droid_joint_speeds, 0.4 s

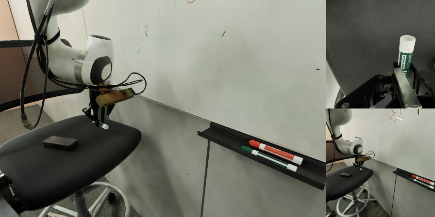R joints -17 43 33 -118 -23 159 -56, 558 236 -38, 2 27 -96, -100 8 0, 18. Camera 163 -375 301, 75 54 -38, 58 -81 -1

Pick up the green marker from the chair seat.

[0.12, 0.20, -0.11, 0.12, -0.09, 0.08, -0.02, 1.00]
